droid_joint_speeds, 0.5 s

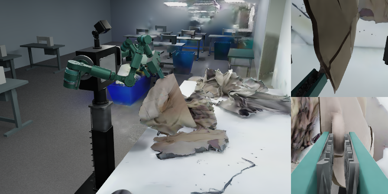R joints -17 95 73 -87 27 124 46, 470 -41 550, 38 34 -86, 16 -94 -30, 10. L joints -10 104 -23 -99 -56 120 73, 373 10 536, 66 -21 -72, 14 98 -15, 80. Camera 949 -1676 1015, -32 88 -34, 94 34 0

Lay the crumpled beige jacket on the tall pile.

[0.01, 0.02, -0.01, 0.02, -0.02, 0.00, 0.01, 1.00, -0.07, 0.02, 0.16, 0.05, -0.04, -0.09, -0.07, 0.00]
